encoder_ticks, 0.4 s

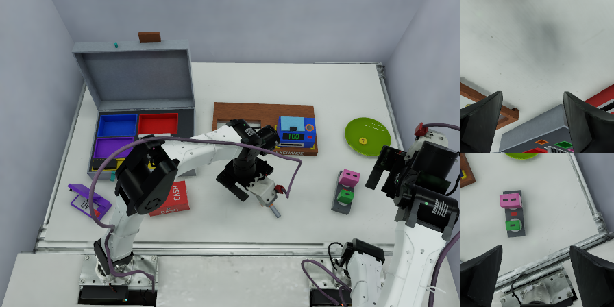R joints -23 39 57 -63 0 1, 165 -375 253, 64 -28 -71, -40 -92 0, 79. L joints -54 121 96 -63 6 78, 254 -11 80, -6 -8 -99, -74 68 -1, 72. Camera -166 6 976, 49 0 -87, 1 -100 0
1783,2486,2692,1334,2044,2055,79,1434,3426,3135,1334,2111,2940,72

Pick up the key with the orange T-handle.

1783,2486,2692,1334,2044,2055,80,1344,3517,3248,1307,2066,2937,72
